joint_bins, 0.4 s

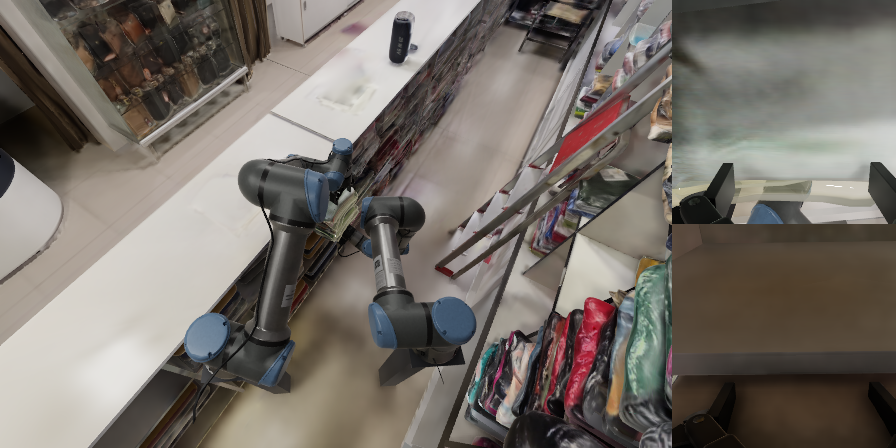R joints 87 11 70 -110 38 24, 686 1 10, 57 76 31, -80 60 1, 88. L joints -111 -143 -78 -49 90 -69, 639 -79 213, 0 -1 -100, 74 -68 1, 88. Camera -197 1 1326, 53 -3 -85, -7 -100 0

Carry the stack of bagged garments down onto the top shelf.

128 135 119 130 128 128 255 128 128 128 128 128 128 255
